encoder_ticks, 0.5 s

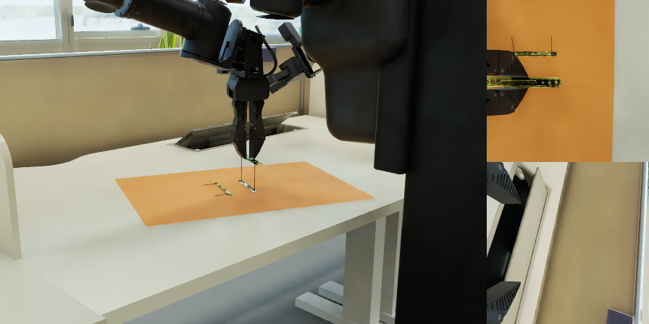R joints -13 -24 -11 -117 -10 69 29, 590 -326 141, 78 24 -58, 29 -96 -1, 108. L joints -100 39 -117 -134 161 14 69, 252 49 81, -1 0 -100, -39 -92 0, 16. Camera -667 957 389, 69 -68 -25, -70 -72 0
1905,1775,1925,718,1937,2834,2382,108,908,2489,720,529,3876,2205,2837,16

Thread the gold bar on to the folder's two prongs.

1905,1775,1925,718,1937,2834,2382,108,913,2486,715,533,3869,2203,2834,0
